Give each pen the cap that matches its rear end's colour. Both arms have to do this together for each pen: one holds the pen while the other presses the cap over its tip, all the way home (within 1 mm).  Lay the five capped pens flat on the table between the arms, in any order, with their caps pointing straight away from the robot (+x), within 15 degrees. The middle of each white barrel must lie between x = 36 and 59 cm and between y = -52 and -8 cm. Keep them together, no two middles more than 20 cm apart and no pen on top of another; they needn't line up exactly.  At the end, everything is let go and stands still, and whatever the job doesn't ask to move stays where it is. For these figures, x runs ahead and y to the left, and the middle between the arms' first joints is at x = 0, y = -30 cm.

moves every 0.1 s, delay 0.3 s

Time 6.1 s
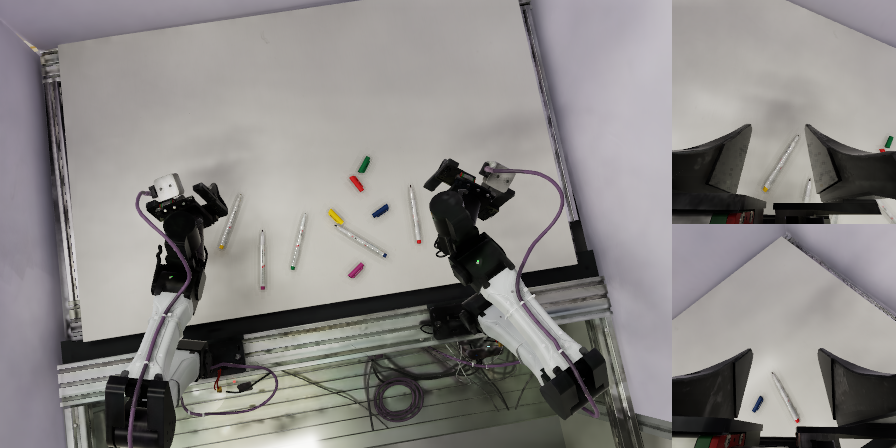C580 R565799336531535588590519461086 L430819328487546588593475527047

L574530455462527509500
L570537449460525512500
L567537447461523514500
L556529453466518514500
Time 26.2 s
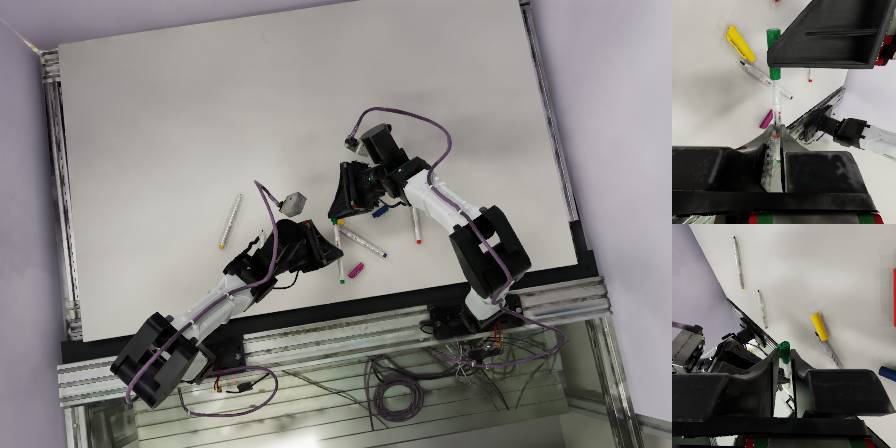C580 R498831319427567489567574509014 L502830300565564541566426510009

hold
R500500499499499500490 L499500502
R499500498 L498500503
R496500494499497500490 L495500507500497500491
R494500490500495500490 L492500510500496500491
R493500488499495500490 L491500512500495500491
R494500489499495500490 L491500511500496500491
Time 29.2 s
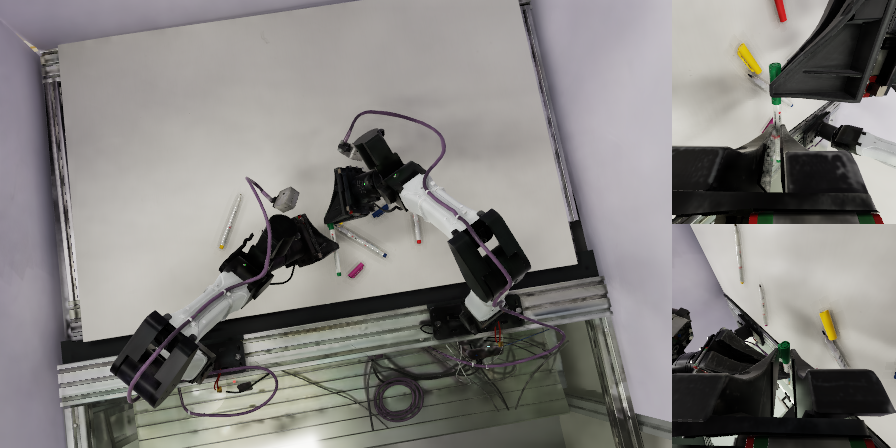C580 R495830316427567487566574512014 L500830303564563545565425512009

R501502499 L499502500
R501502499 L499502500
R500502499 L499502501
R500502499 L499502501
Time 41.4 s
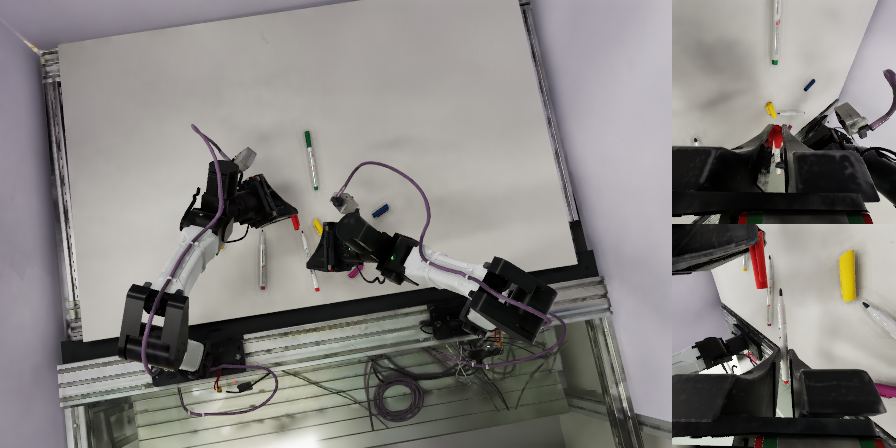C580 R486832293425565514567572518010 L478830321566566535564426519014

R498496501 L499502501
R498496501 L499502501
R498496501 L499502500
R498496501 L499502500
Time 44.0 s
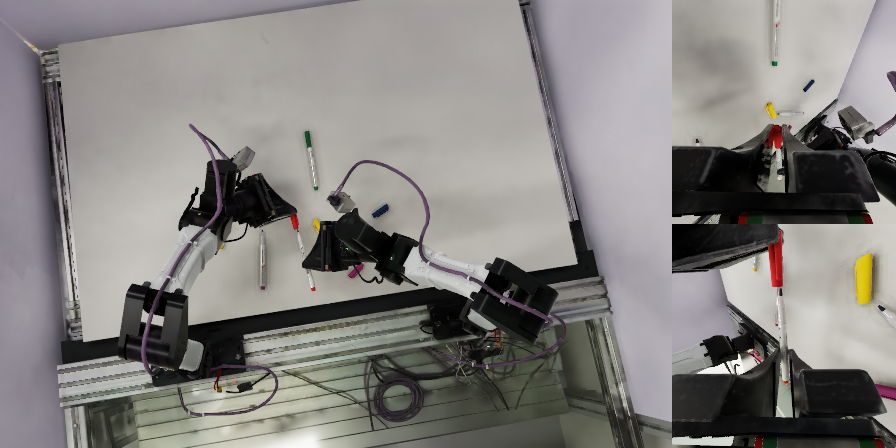C580 R484828293422562513563575519010 L477830322566566536564425519014

R507510494499500496492
R507510495499500496492
R507510495499500496492
R508510497499500496492
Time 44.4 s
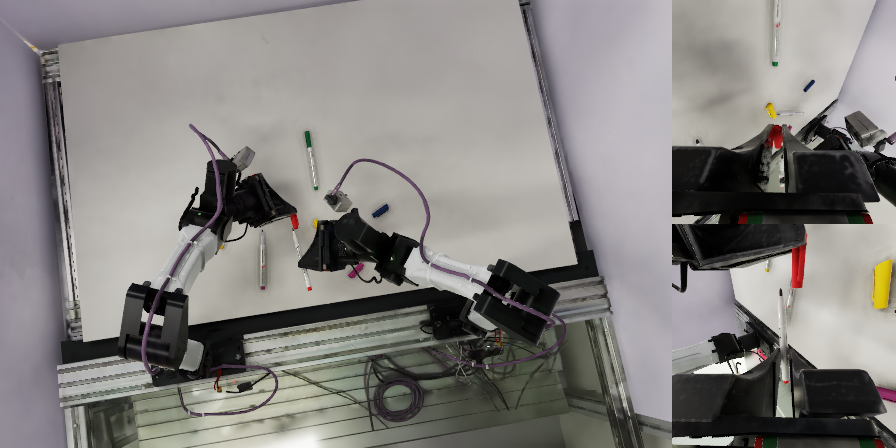C580 R482826293420559513560577521010 L477830322566566536564425519014

R508510498499500496492
R507509498499500496492
R506508499499500497492
R504506499
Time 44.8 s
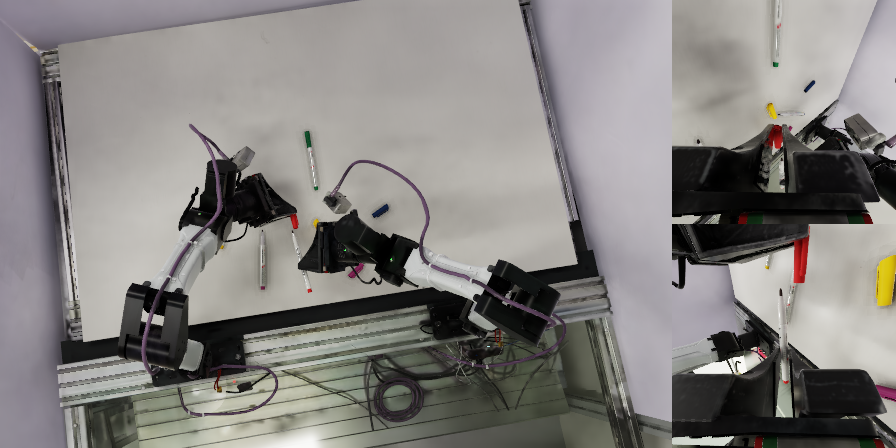C580 R482826292421559513561577521010 L477830322566566536564426520014

R502503500
hold
hold
hold
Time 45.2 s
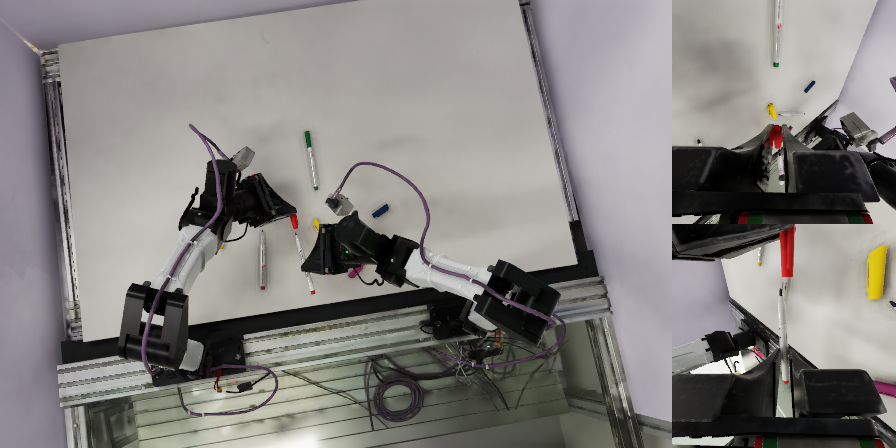C580 R484828291422562512563575520010 L477830322566566536564426520014

hold
R499499501
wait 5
R499499502 L501499500
R500500502 L501499500
R500501503500501500492 L502499499
R500502503 L503499499
R501502505500502499492 L505499498500501500490
R502502507 L507498496500502500490
R502502508 L508499496
R502502508500503499492 L508499496
R501502505 L506498497
R500502504 L505498498
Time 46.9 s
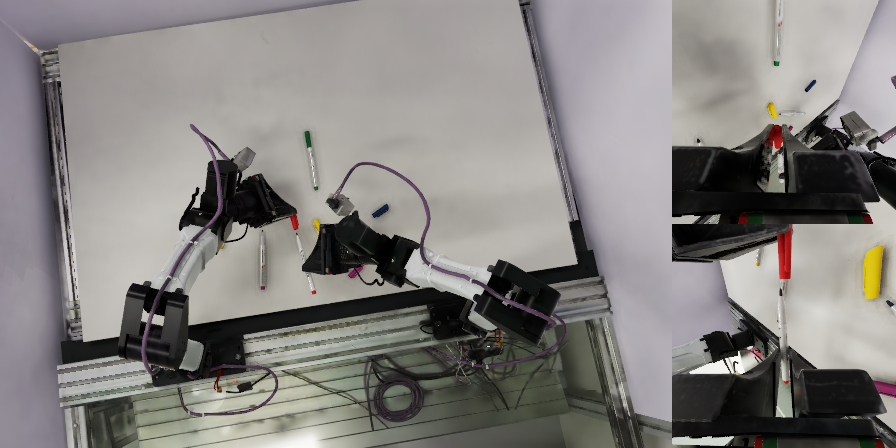C580 R484828292423562513563575520010 L477830321566567535564426519014

R500502504 L505498498
R501502504 L505498498
R500502504 L505498498
R500502504 L505497498
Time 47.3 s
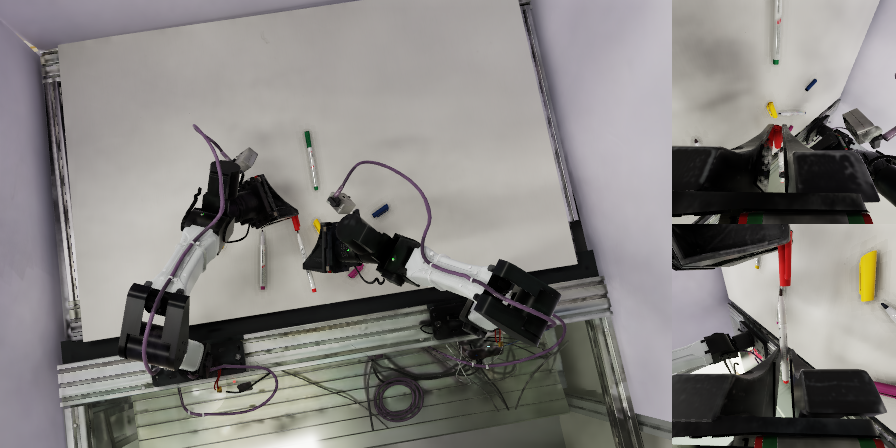C580 R484828292423562513563575520010 L478830321565567535565426519014

R500501504 L504497498
R499501504 L503497498
R499499504 L502497499
R498498503 L501498499
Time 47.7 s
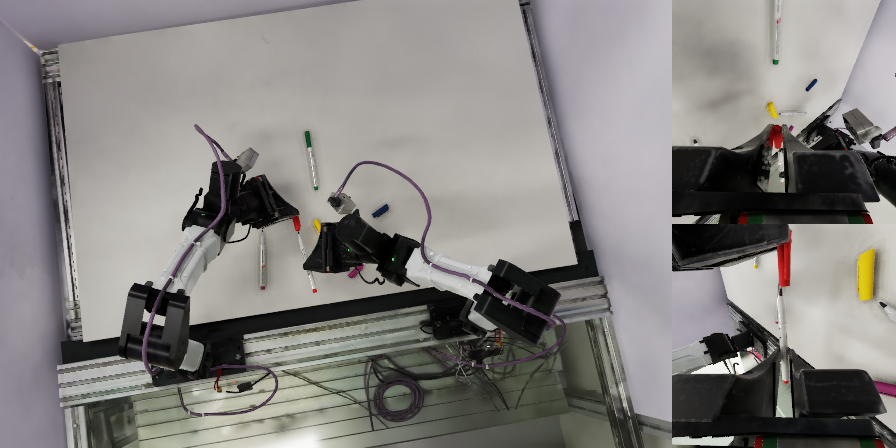C580 R485829292423563513564574520010 L478830321565567535565427519014

R498497501 L499498500
R498497499 L498498501
R498497499 L498498501
R498497499 L498499501
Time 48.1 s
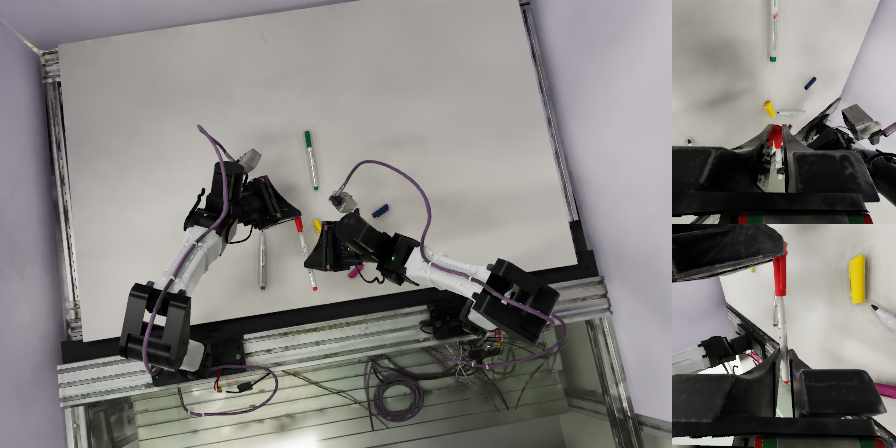C580 R485830293424563515565574519010 L479830320566567534565426519014

R498498498
R498498498
R498498498
R498498498
R498498498
R499498498
R499498498
R499499499
hold
R500499501 L502500498500502499490
R500499502 L503500497
R502499506500501501492 L507500495500503500490
R503499510500503501492 L511500493500504500490
R504500512500503501492 L511501492500504500490
R504500513500504500492 L512502491500505500490
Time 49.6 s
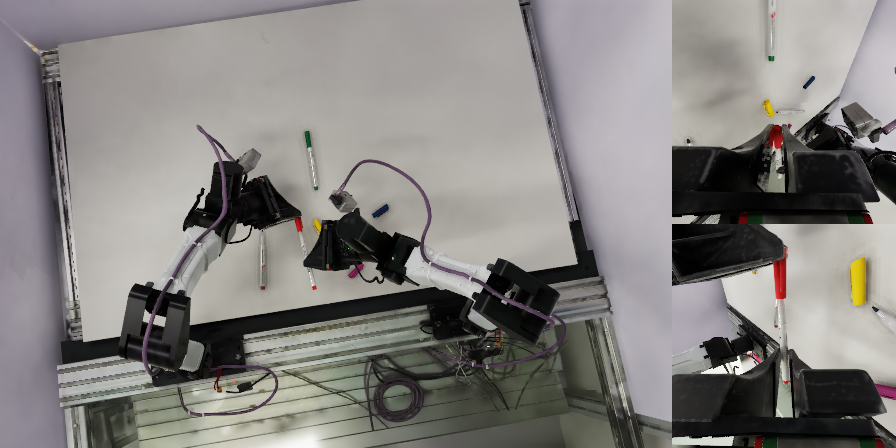C580 R485829294424563515565574518010 L479830320567566534564426518014

R501494526506508502492 L512507476492507500490
R497487540512513504492 L514513458484511499490
R493479558518518506492 L517519437475515497490
R488471573525523509492 L517526420467518496490
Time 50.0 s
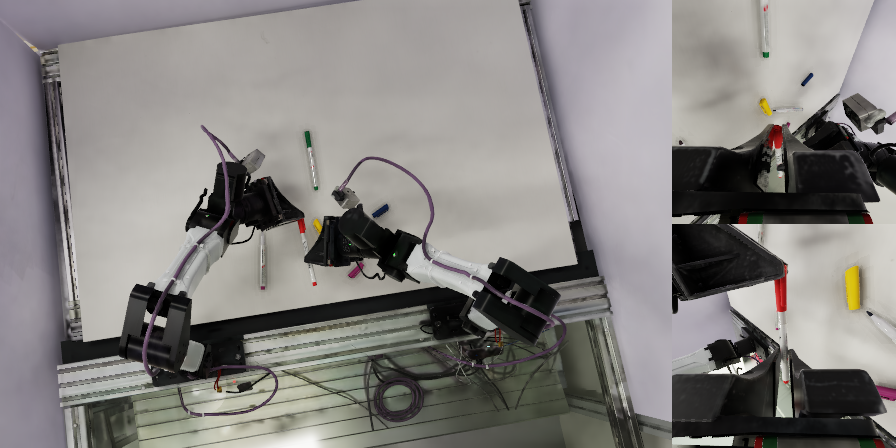C580 R485829296423562517564575516010 L482829319568565533564425516014

R488470575525524509492 L517525419467518496490
R489468575526524509492 L517525418466517495490
R490464573526524510492 L517521418465516495490
R491462573526524510492 L517519418465516495490
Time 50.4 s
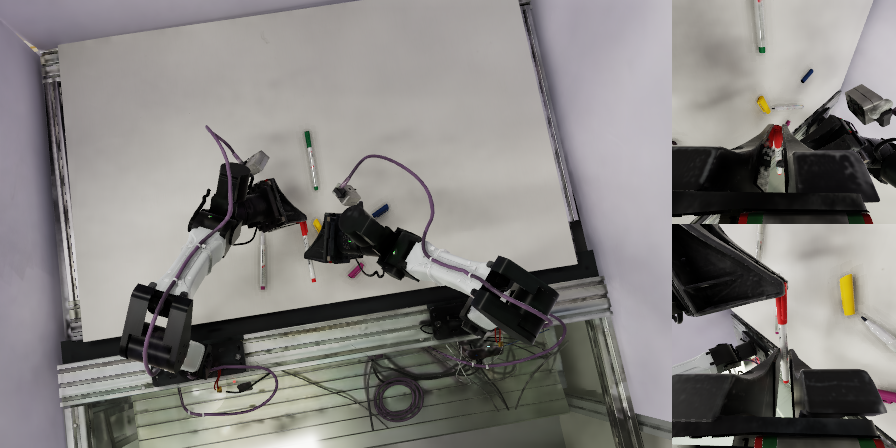C580 R485830298424563518565574515010 L482830318569566531565426514014

R494469553519517508492 L513513439474511497490
R497478533513511505492 L509507460482507498490
R501486514506504503492 L505501481491502499490
R504494494500498501492 L501495501500498500490
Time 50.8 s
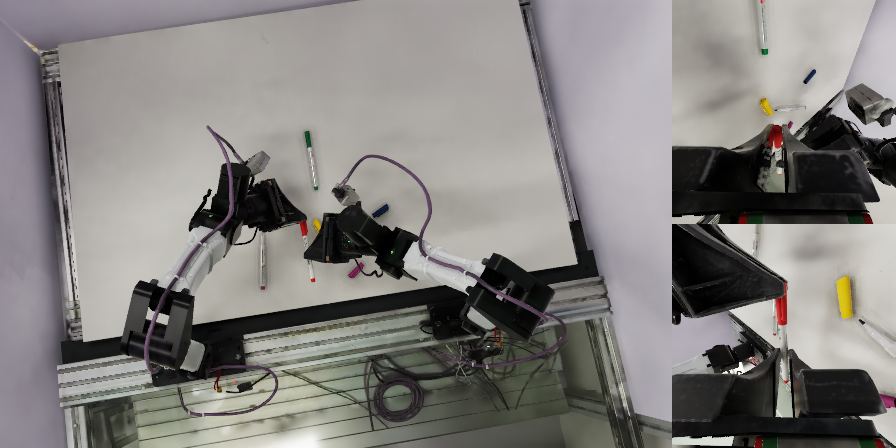C580 R485831298424563518565574515010 L482831318569566531565426513014

R504494495 L501496500
R504496497 L502499499
R504498498 L502501499
R504499498 L502501499
R504499498 L502502499
R504499498 L502502499
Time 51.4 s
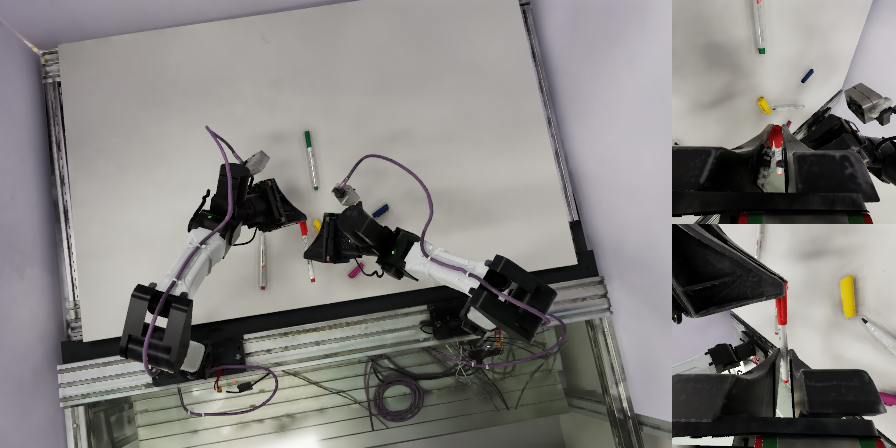C580 R485829298424562518565575515010 L482829318569565532565425513014

R504499498 L502502499
R504499499 L501502499
R503500499
L500502500
L499502501
L498502501
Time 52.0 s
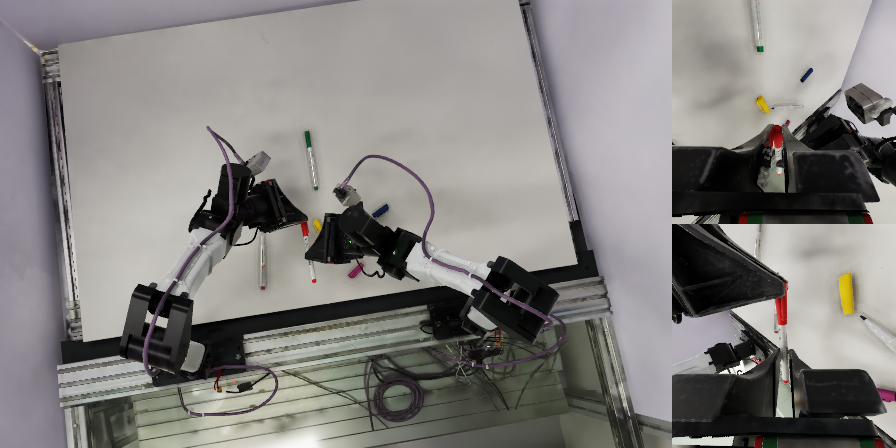C580 R486829297424563517565574515010 L483829318569565531565425513014

L498502501
L498502501
L498502501499499501515
L498502501499499501515
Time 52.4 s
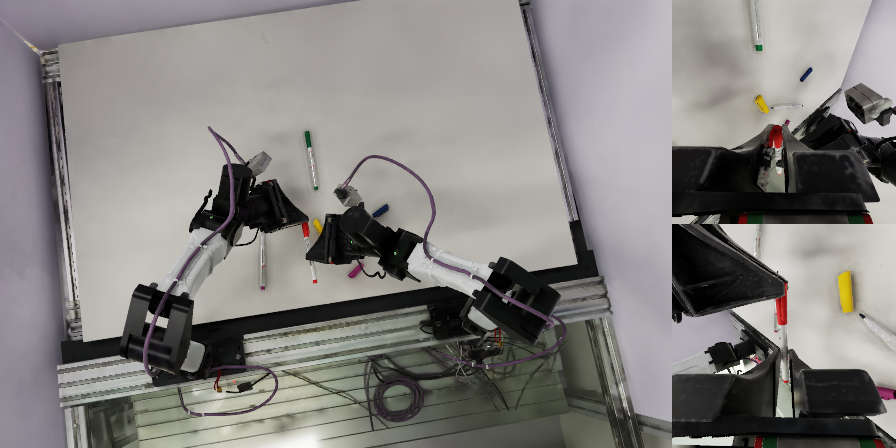C580 R486829297424563517565575515010 L483829318569565531565425514014

L498502501499499501513
R501502500 L499501502
R502504499498501498492 L500500504
R502504499498501498492 L500499504
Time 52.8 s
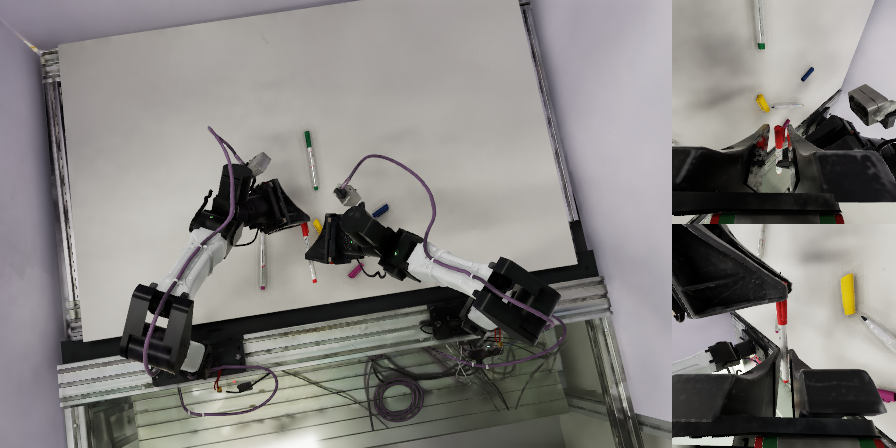C580 R485828298423561518563575518010 L483830317568567530565426516027

R502504499498501498492 L500499504
R502504499498501498492 L498498502
R502504499498501498492 L496498500
R502504501498501497492 L485491495
R502504503499501497492 L474484491
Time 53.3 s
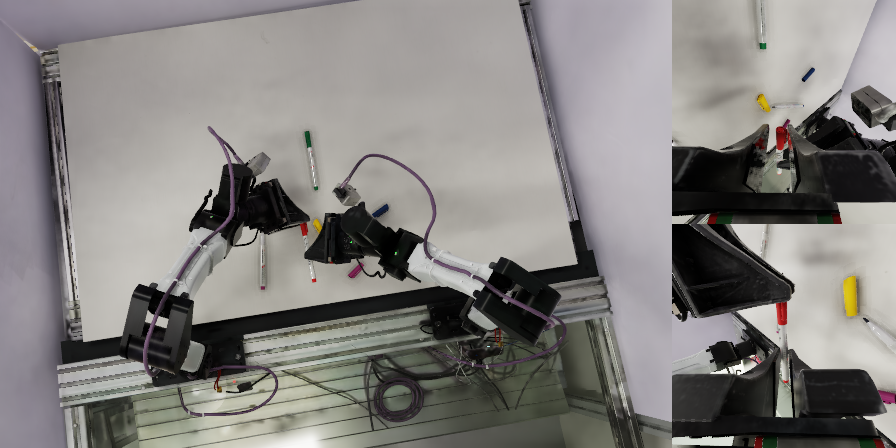C580 R485828298423561518563575518010 L483830317568567530565426516027

R503505517501501492492 L465481487501503503500
R505506532502502487492 L461482484502506507500
R507507556506503479492 L462493483501512516509
R510511570508503473492 L463504483501517523509
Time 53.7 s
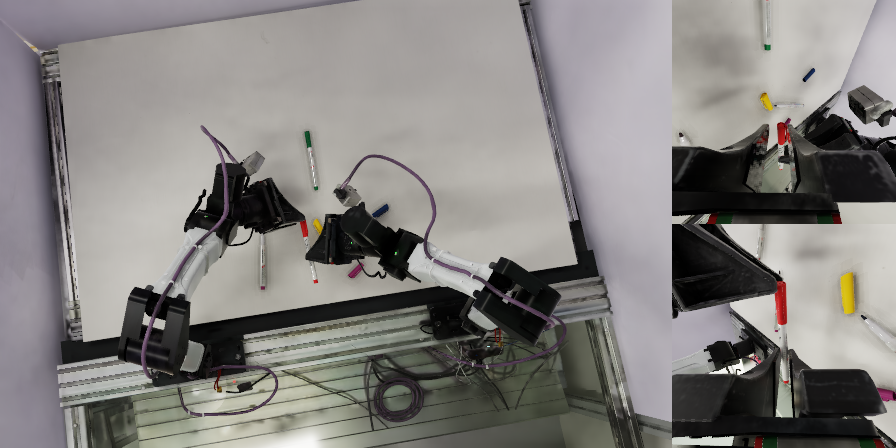C580 R487829298424563517565574516010 L477827318566567533566427518027

R516517578509502466492 L455515484502521534506
R522523580509501461492 L446525484503524541500
R527526579508501458492 L439532483505525546500
R530526577507501457492 L435533483507526547500
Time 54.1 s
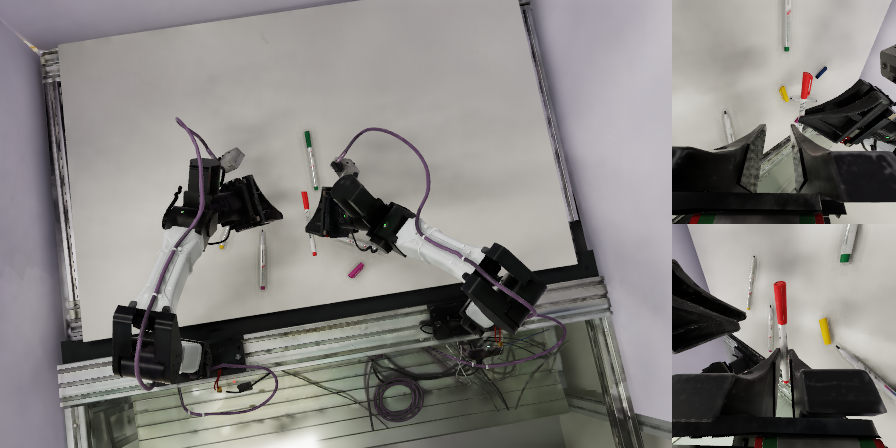C580 R486828319438574526578560516010 L466824317557576530578438508035

R531523567506501459492 L441527485509524542500
R532520559505500462492 L447522488510522537500
R530518537502500469492 L462516487507517527500
R526516522500499476492 L475508493507514518500
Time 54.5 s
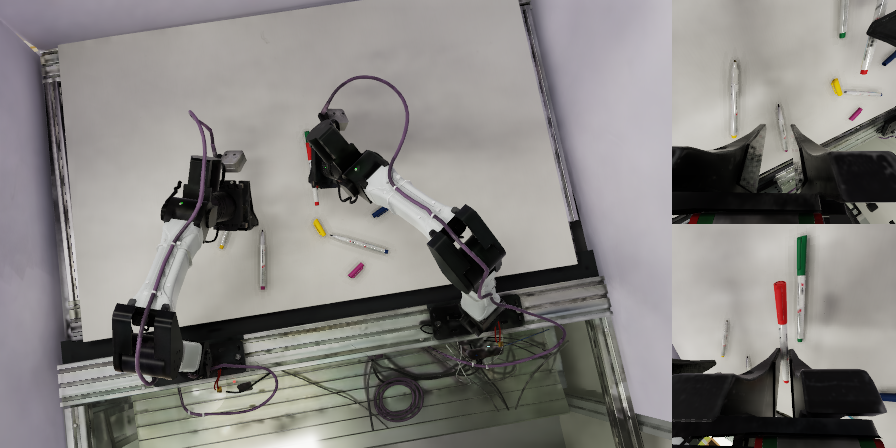C580 R488833347466587536594530517010 L450832316528592528596475487035

R523521505497499482492 L487502499506509511500
R518525499496499486492 L493502499504506506500
R514527497496499488492 L497502497503504504500
R511528497496500490492 L499502495502504502500
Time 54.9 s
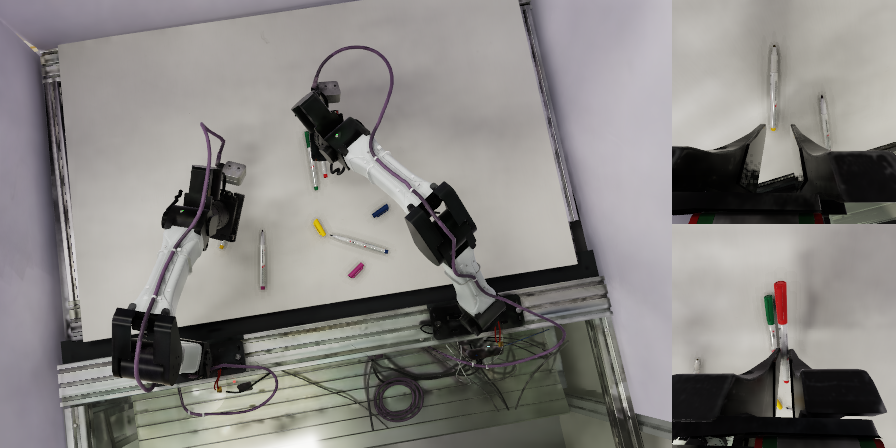C580 R493837357485591538598509518010 L440835313512595529597496474035

R508520499497500492492 L500502494501503502500
R506512500499500494492 L500502494501503501500
R505506501500500495492 L500501496
R504503502500500496492 L500501498
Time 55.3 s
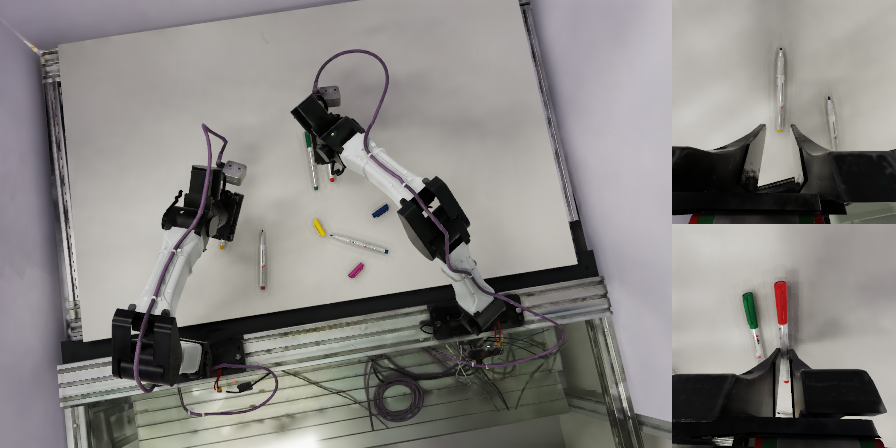C580 R496845356491594533598503518010 L440836314510595531596499472035

R503502502500500496521
R503502502500500496521
R502492503502500498519
R501483504504500499500
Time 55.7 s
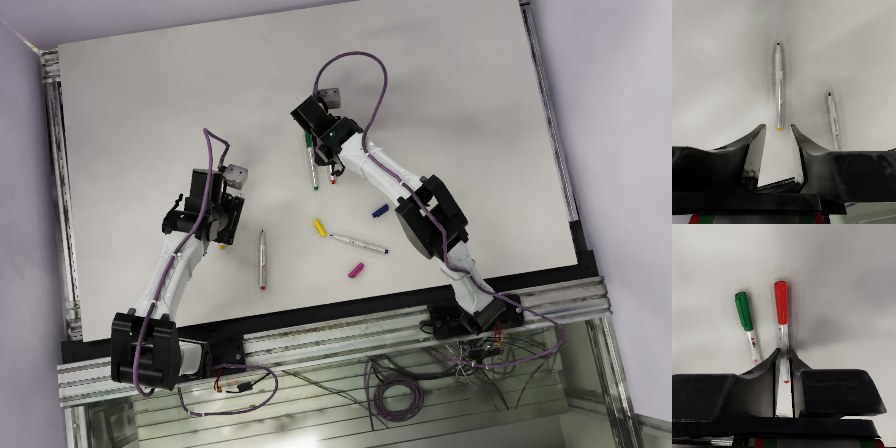C580 R496845355492594533598502518011 L440836313510594531596500470035

R500471505506500502500
R498458506508500504500
R496458499506498504500
R496462492504496503500
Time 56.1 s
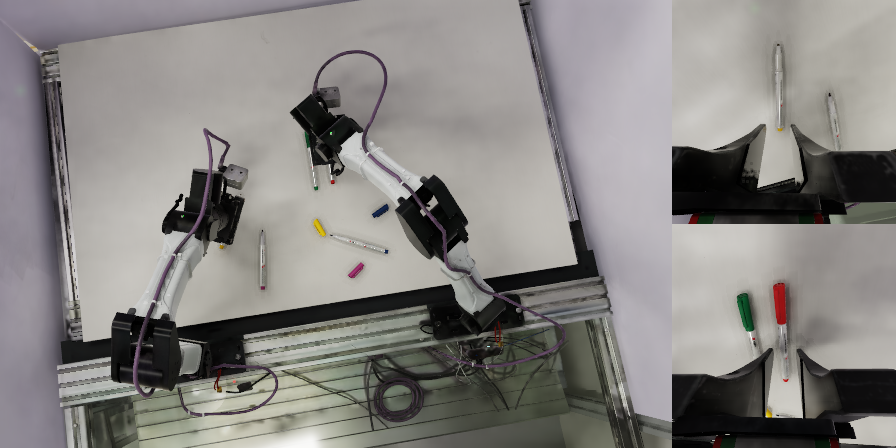C580 R496844356492594534598502518029 L440836313510594531595500470035

R494475469496491499500
R493488449489486495500
R489495424481480492500
R485497406477476490500
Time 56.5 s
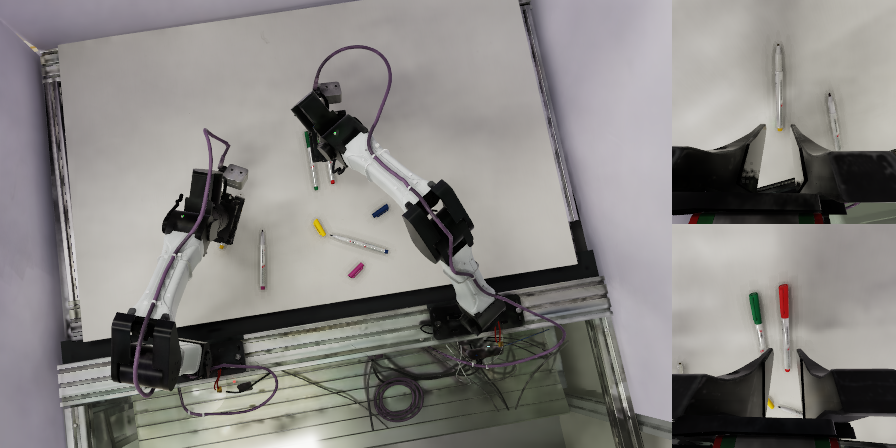C580 R496837356489592537598504518029 L440836313510594531595500470035

R487496404476476489500
R491495409477477488500
R495495431481483490500
R499497449485488491500
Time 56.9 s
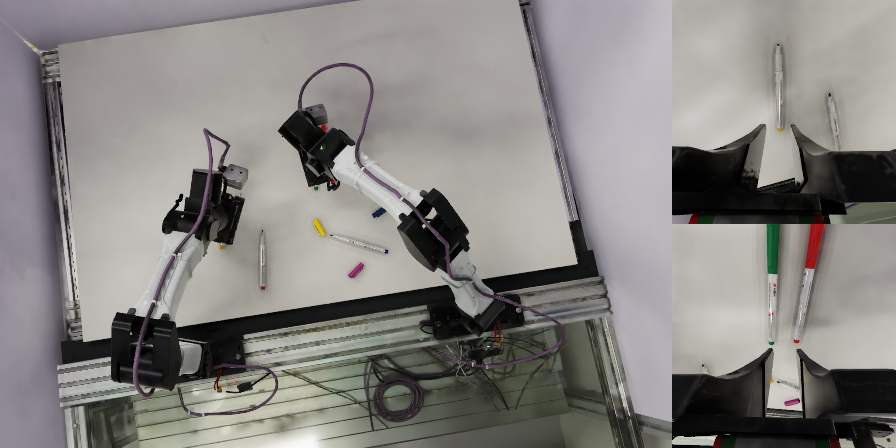C580 R492838338492597521594500534029 L440836313510594531595500470035

R504502468489493493500
R506504479492496494500
R505503485494497496500
R503502487495497497500
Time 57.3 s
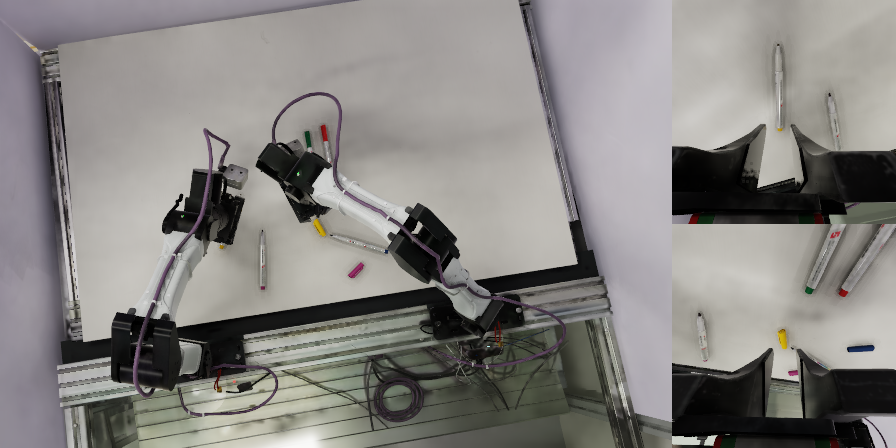C580 R489836320497600506587499549029 L440836313510594531595500470035

R502502488496498497500
R502502489496498497500
R501502490497498498500
R500502493498498499500
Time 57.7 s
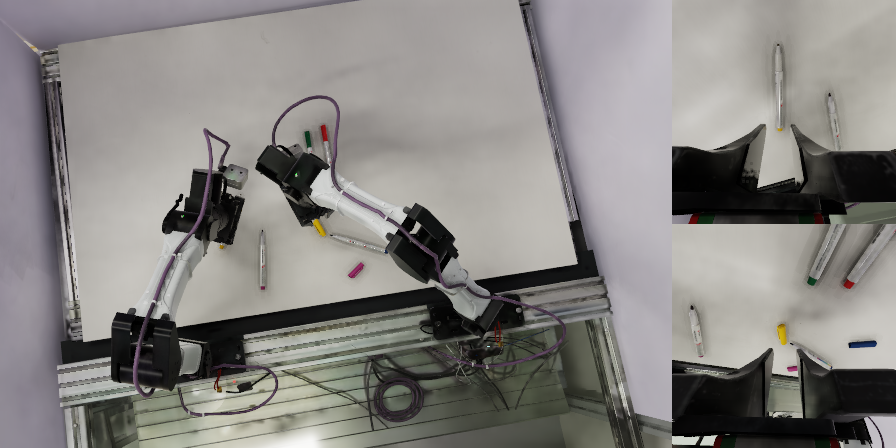C580 R490836318499600503586499550029 L440836313510594531595500470035

R499500496
R500500499
hold
hold
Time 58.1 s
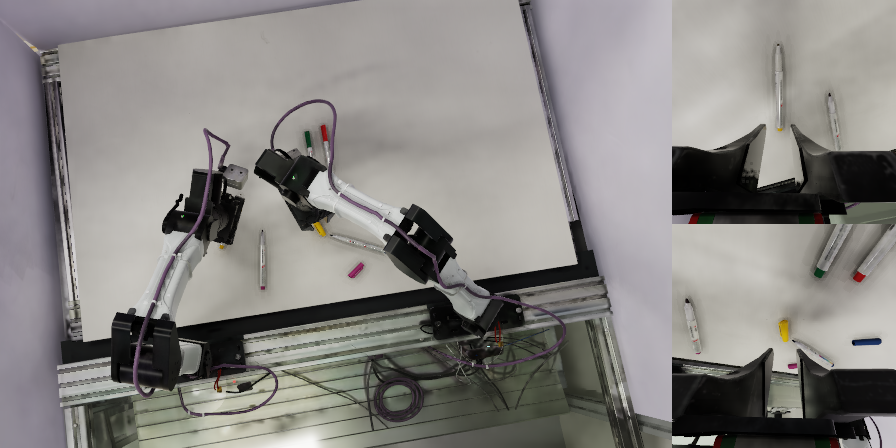C580 R490837315501600501585499552029 L440836313510594531595500470035

hold
R500507500 L502504504500500500492
R500513499 L504508509500500500492
R500522498500499499500 L506517516500500500494
R499530498 L508524523
R498529499 L506523523
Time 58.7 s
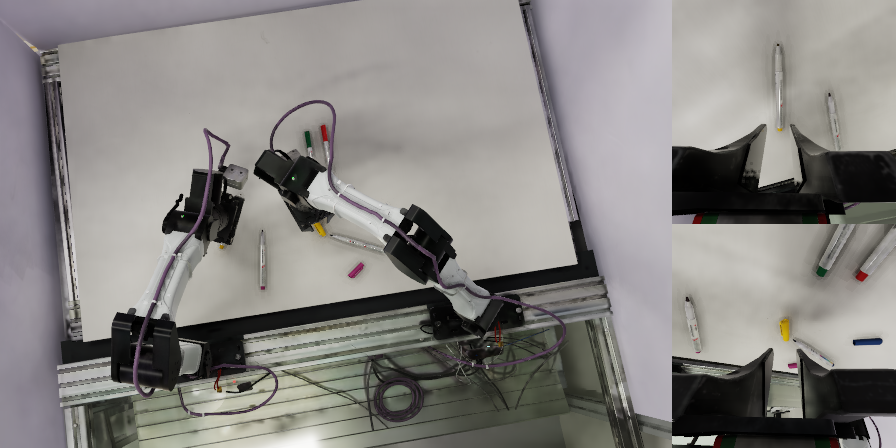C580 R490837315501600500585499552029 L440836313510594531595500470028

R498526500 L505518521503499500500
R498521501 L503510518505498499500
R497519502 L502508515505498499500
R498518502 L501511509503498500500
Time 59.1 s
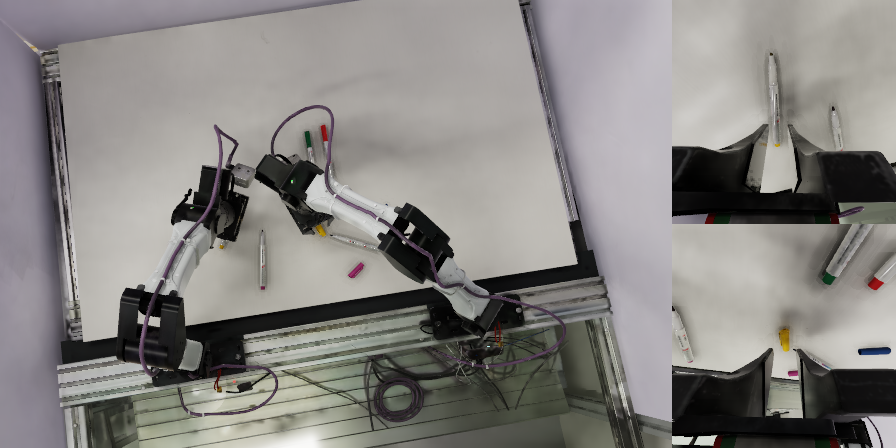C580 R490843314502600500585498553029 L441844315510596527595499469028

R499519501 L500515505
R500515500 L499513502
R501512500 L499511502
R501512500 L499511502
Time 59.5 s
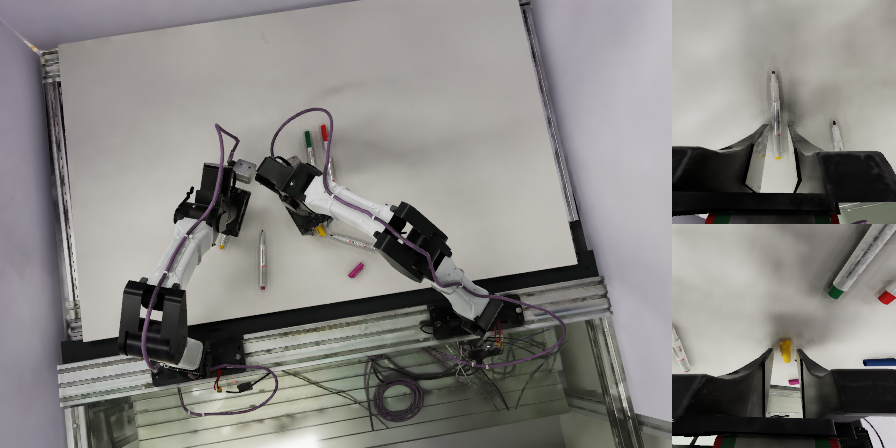C580 R490847315501600500585499553029 L442846318510595531595500469028

R501512500 L499511502
R501512500500500500471 L499511502500499500472
R501512500500500500471 L499511502500499500472
R500512500500500500482 L498511501500499501483
R500512500500500500488 L497511500499499502491
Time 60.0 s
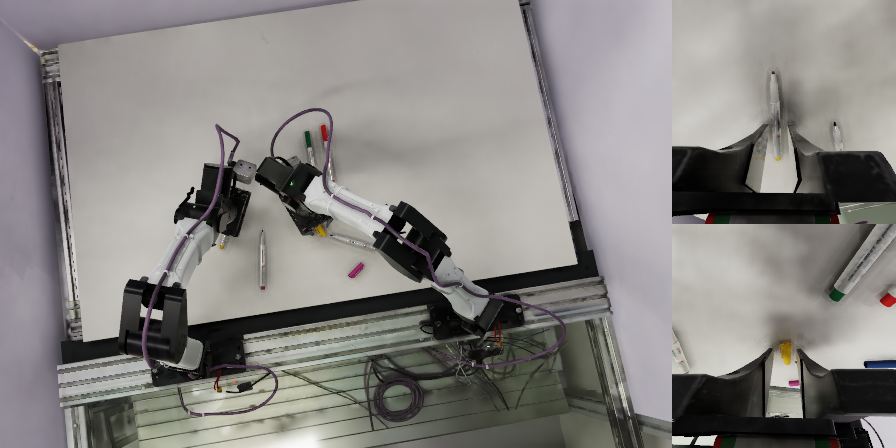C580 R490847315501600500585499553024 L442846318511594531595500469023

R500512500500500500488 L497511500499499502491
R500512500500500500488 L497511500499499502491
R500511500 L497510500
R500510500 L497509500
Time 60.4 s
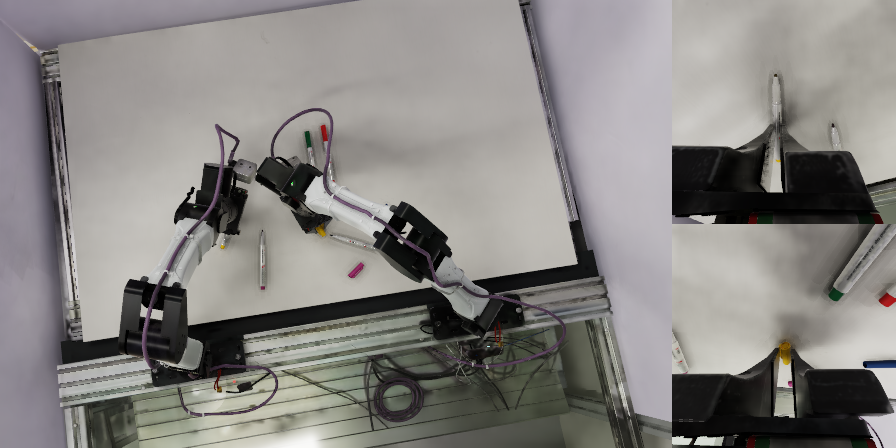C580 R490847315501600501585499553013 L443846319511594532595499469009

R500502500 L497502500
R500495500 L497495500
R500490500 L497490500
R500485499 L497486500
R500475500 L497475500
R499464500 L498464501
R501460503498503504490 L506460500501498498491
R505461505496505508490 L514460498501497495491
R515465510491512517490 L535469487498493487491
R521465517488519526490 L554477478494491480491
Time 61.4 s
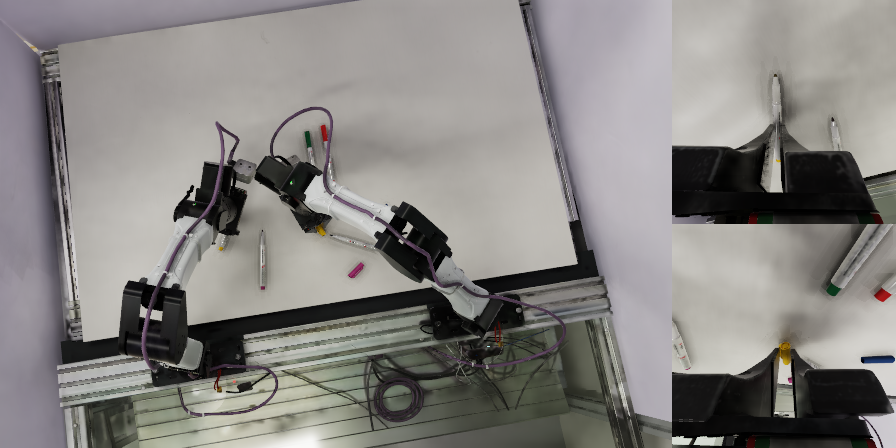C580 R489843315501600501585499553013 L442842318510595530595499469009

R527465526487526537490 L573481471493488473491
R521465533489529545490 L583482466492486468491
R512467532492528550490 L587484463492484465491
R504466532496527552490 L589483467493482462491
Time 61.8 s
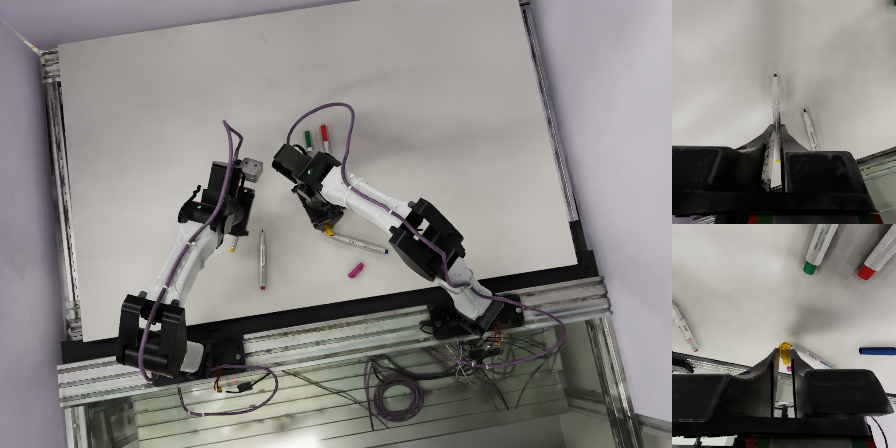C580 R496841315491599490589513543013 L452837315518594529596490473009

R493467525499521547490 L591480472496481461491
R487466520502515541490 L593477477498481460491
R477465512504506531490 L587474485500481462491
R473467504505500523490 L580471494501481463491
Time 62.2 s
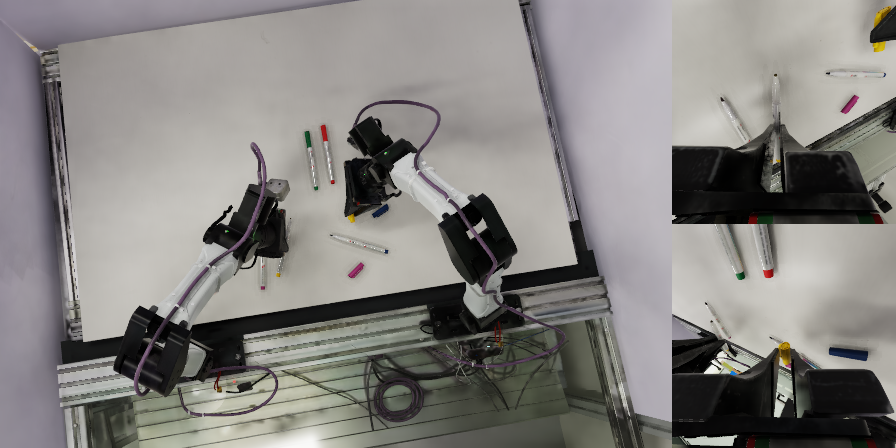C580 R509839323448585489585553506013 L479837300542587524591459488009

R476469502505498516490 L556470508503483470491
R481473498504497511490 L536472519504484477491
R486476497503498508490 L517477526504486485491
R490478499502499507490 L507483525503489491491
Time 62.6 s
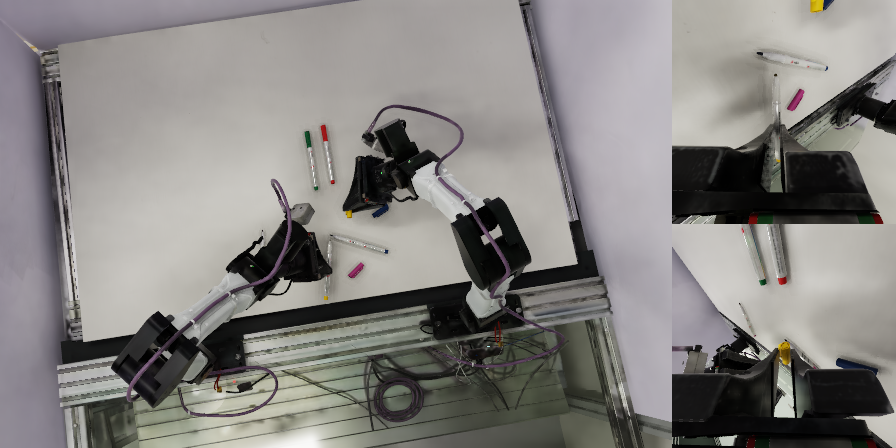C580 R505836324431572493573569503013 L501836290562573528576435500009

R493478501502500507490 L502489520503492495491
R494479502502500506490 L500493516502495497491
R494479501502500506490 L500493513502496497491
R494479502502500506490 L500494512502497498491
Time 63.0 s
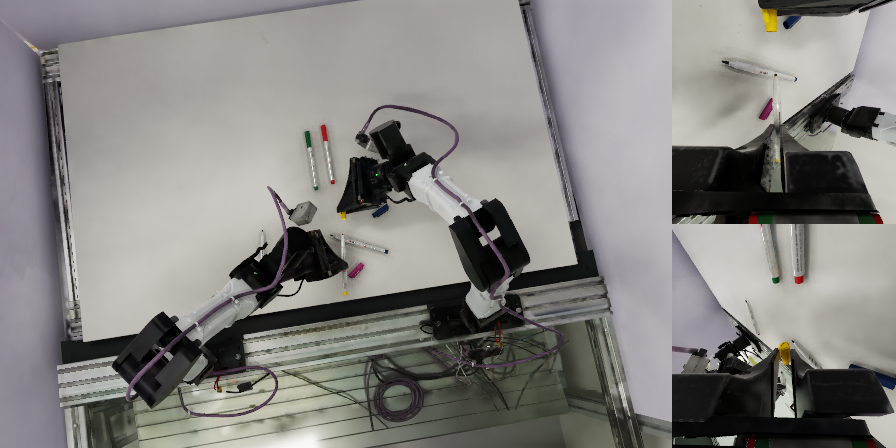C580 R502835323430571492571570504013 L505832294566566536569428506009

R495481502502500505490 L501493510502497498491
R496487502501500504490 L502493509503498498491
R498494502 L502494509502498498491
R499499502 L501494508502498498491
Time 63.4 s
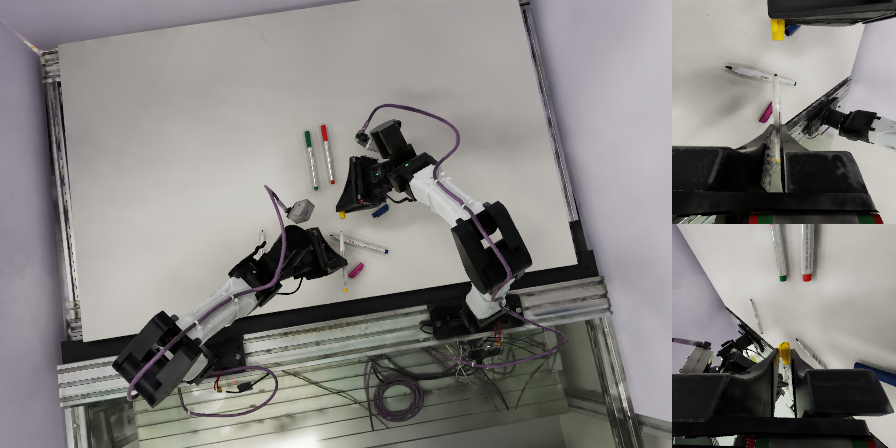C580 R502833323428569493569572505013 L505832295566566537568427507009

R499500502 L501495506
R500500503 L502496503
R500500503 L502497502
R500500503 L502497501
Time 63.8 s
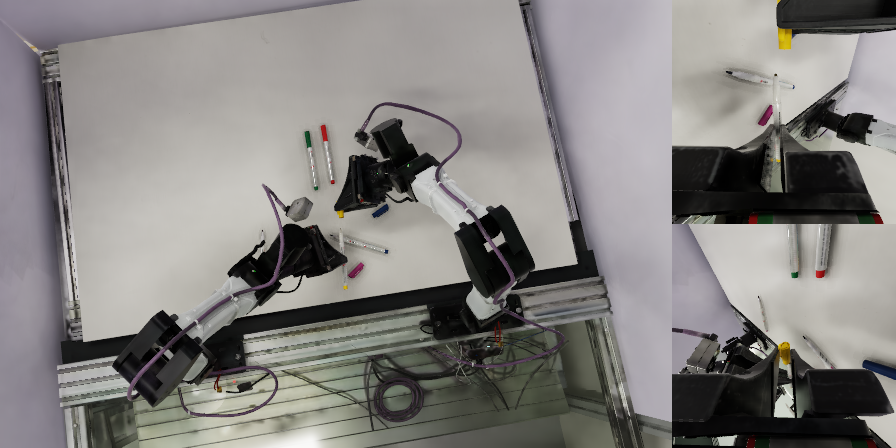C580 R501830323426567493567574505013 L504831297566564539567426508009

R500500503 L502497501
R500500502 L502498500
R500501502 L501498501
L501498501
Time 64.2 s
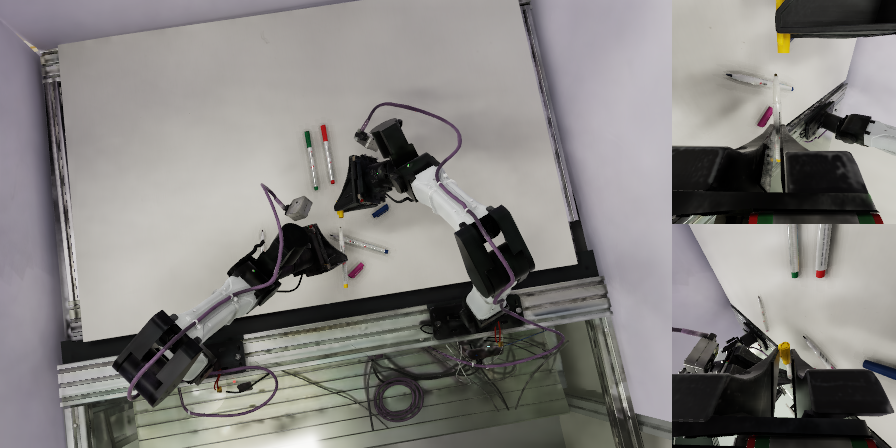C580 R501830323426567493567574505013 L505831297566564539567426508009

L501498501
hold
hold
hold
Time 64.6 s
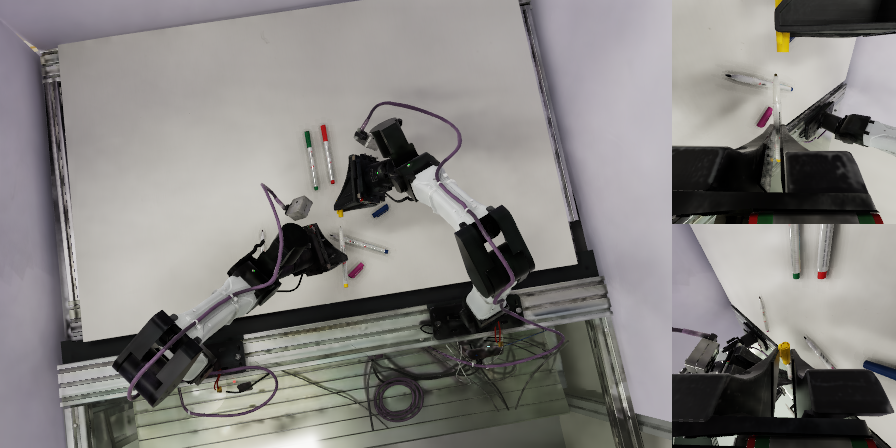C580 R501830323426567493567574505013 L505831298566564540567426508009

hold
L500500500
R499502500 L499499500
R499502498 L499498501
R498502498500499499490 L499497501501500500491
R498501498 L499497500
R498501497 L499498500
R499501497 L499498500
R499502496 L499498500
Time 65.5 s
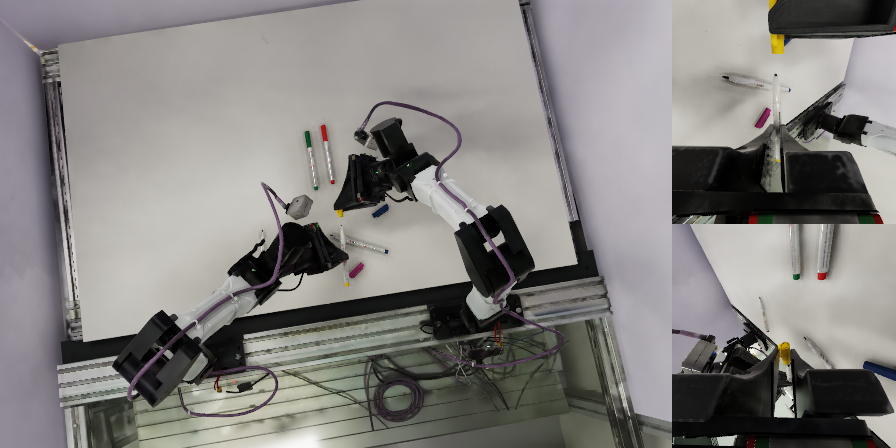C580 R501830324426567493567574505013 L505830298567563540566425507009

R499502496 L499498500
R499502496 L499498500
R499502497 L499498500
R500502498 L499498499
R501502499 L498499499
L498499499
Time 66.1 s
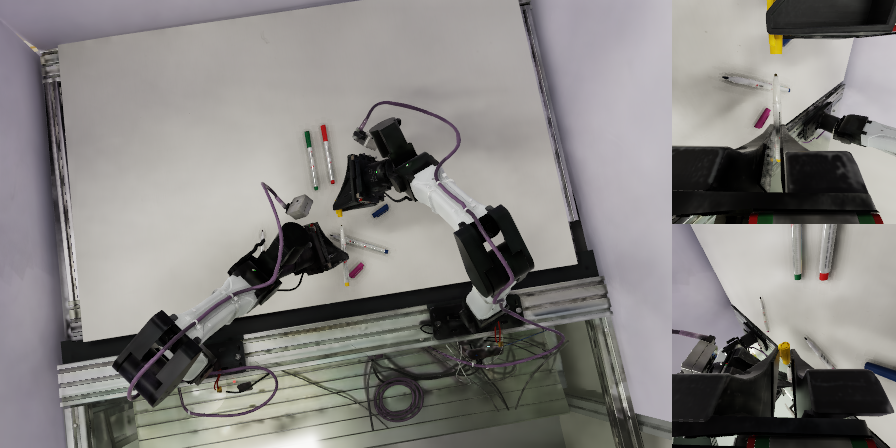C580 R500830323426567493567574506013 L505830298567563540566425507009

hold
L499501499
L499502499
hold
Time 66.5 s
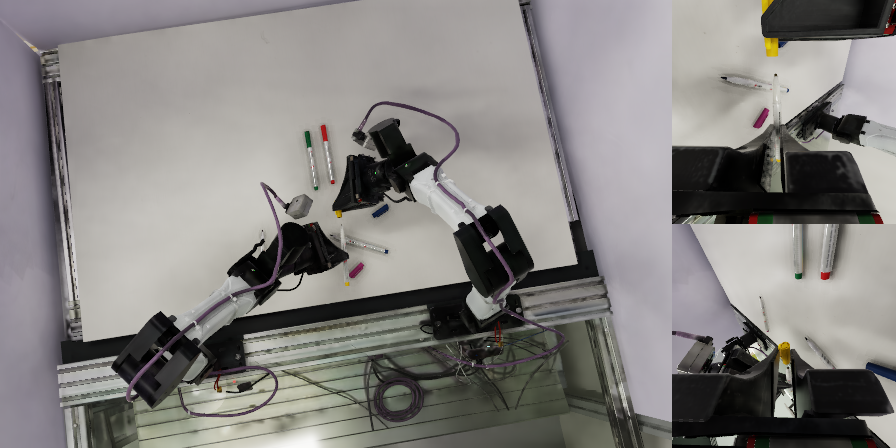C580 R500830323426567493567574506013 L505829298567562540566425507009

hold
hold
R500500498 L499501501
R499500496500499500490 L498501502500499500491
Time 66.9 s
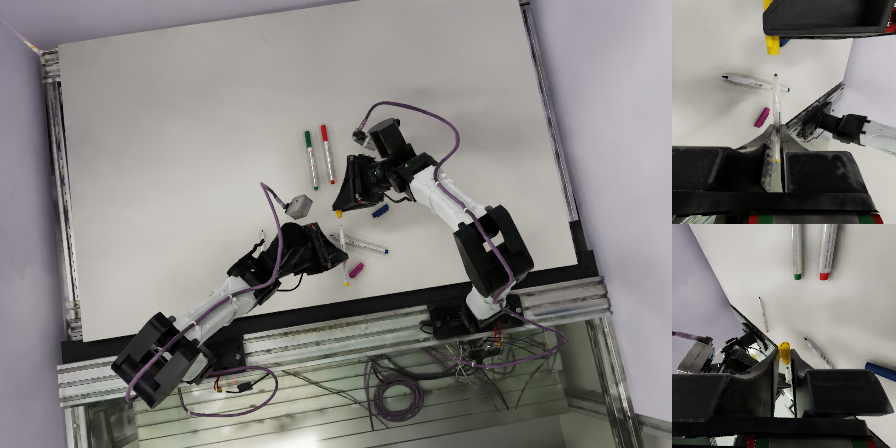C580 R500830323426567493567574506013 L505829298567563540566425507009

R497500494 L496501505
R496500492500497500490 L495501506500497500491
R495500492 L494501507
R496500492500497500490 L495501506500498499491
R497500494 L496500505
R498500496 L497500505
